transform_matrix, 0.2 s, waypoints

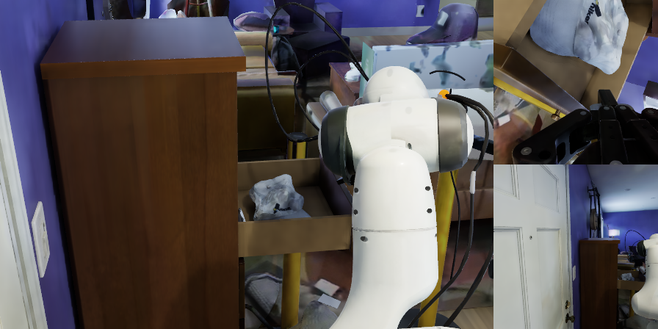R 746 57 38, 50 64 -58, 26 53 81, 0. Camera -639 126 749, 89 11 -44, 12 -99 0
matrix: -0.824 0.256 0.505 0.746 0.557 0.526 0.643 0.057 -0.101 0.811 -0.576 0.038; gripper: 0.000

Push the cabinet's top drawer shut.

matrix: -0.639 0.271 0.720 0.753 0.769 0.232 0.595 0.021 -0.006 0.934 -0.357 0.032
